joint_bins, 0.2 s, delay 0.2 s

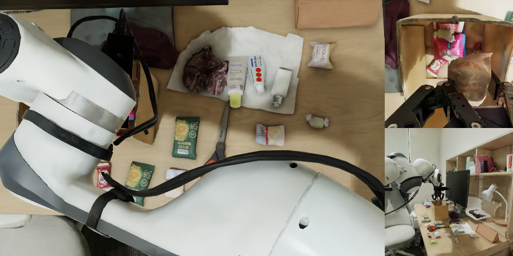R joints -6 64 65 -65 -57 104 -26, 678 384 178, 7 6 -100, -98 20 -6, 45. Camera 469 132 868, 19 12 -97, -14 -98 -15

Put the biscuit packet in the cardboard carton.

127 128 129 126 128 129 128 130
